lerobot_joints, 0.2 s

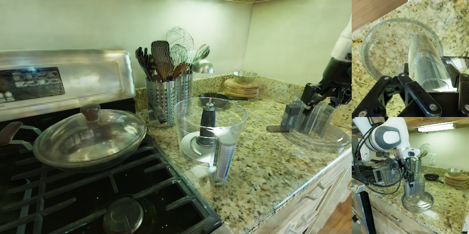R joints -7 -9 -7 -158 -7 159 17, 420 -106 114, 16 -6 -99, 42 91 1, 63. Camera 195 503 346, 79 -41 -45, -46 -89 0
{"j1.pos": -7.0, "j2.pos": -9.1, "j3.pos": -7.5, "j4.pos": -157.8, "j5.pos": -6.7, "j6.pos": 158.6, "j7.pos": 16.9, "grip.pos": 72}

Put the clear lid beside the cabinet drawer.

{"j1.pos": -7.3, "j2.pos": -8.9, "j3.pos": -8.1, "j4.pos": -158.8, "j5.pos": -7.4, "j6.pos": 160.0, "j7.pos": 15.1, "grip.pos": 100}
